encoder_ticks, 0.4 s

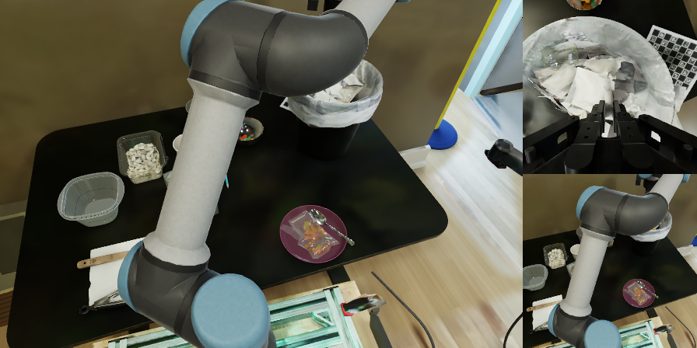R joints -221 -49 51 -92 -90 -108, 666 -409 339, 0 0 -100, 92 -40 0, 9. Camera -201 0 866, 64 -15 -75, -23 -97 0
-472,1488,2626,1005,1025,822,9

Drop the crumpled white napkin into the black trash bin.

-463,1559,2600,961,1025,831,0
